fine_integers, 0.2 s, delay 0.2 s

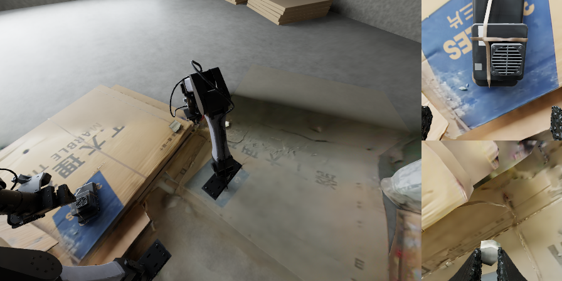R 311 -377 132, -2 2 -100, -43 -90 -1, 14. L 335 258 250, 11 -5 -99, -34 -94 1, 94. Camera -120 1 795, 36 -42 -83, -76 -65 0
31104,-37729,13187,-30488,6940,376,1429,33550,25766,25012,30579,-5395,1902,9400

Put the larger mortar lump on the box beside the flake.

33801,-30870,15035,-31108,4020,227,0,33548,25762,25014,30568,-5405,1898,9400
